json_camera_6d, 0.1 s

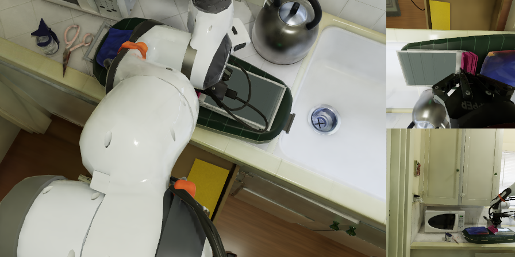R 34 -132 941, 0 28 96, -92 -38 11, 3. Camera 997, 0 -28 -96
{"arm": {"position": [0.034, -0.132, 0.941], "rotation": [-0.397, 0.882, -0.253, -0.918, -0.380, 0.114], "gripper": 0.003}}

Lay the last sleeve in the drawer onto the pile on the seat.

{"arm": {"position": [0.035, -0.131, 0.940], "rotation": [-0.395, 0.883, -0.254, -0.919, -0.379, 0.113], "gripper": 0.000}}
